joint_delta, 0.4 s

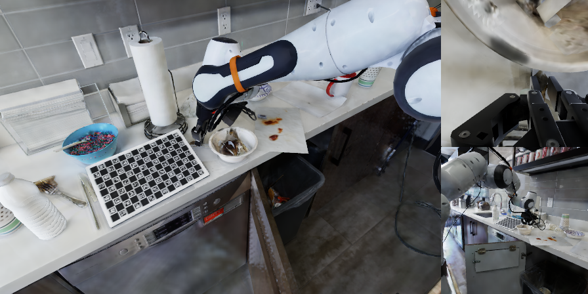R joints 15 51 3 -70 13 133 -29, 765 275 19, 14 26 -96, -61 78 12, 16. Camera 178 514 530, 66 -36 -65, -52 -86 -5

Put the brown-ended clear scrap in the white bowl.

R553488435478499540726484
